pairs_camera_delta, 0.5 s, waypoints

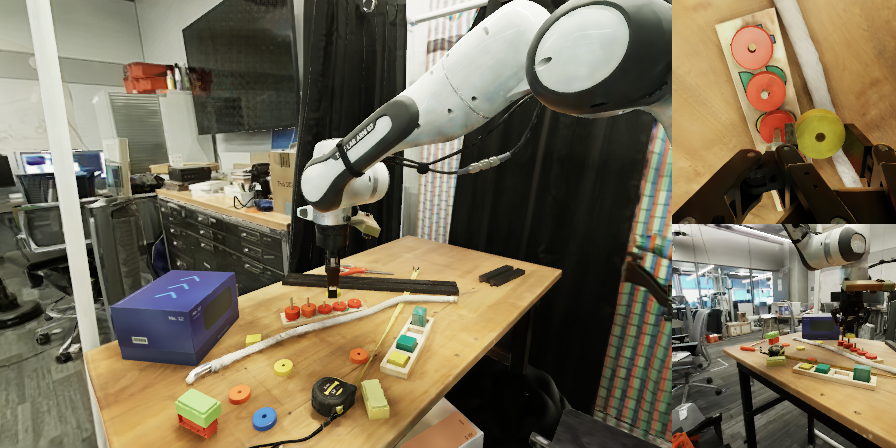R -7 157 784, 2 97 26, 4 26 -96, 36. Camera 432, -3 -97 -25

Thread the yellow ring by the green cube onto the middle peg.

position x=-19 y=+16 z=+29 rotation rx=-0.7 ry=-14.7 rz=-4.6 grip=-35
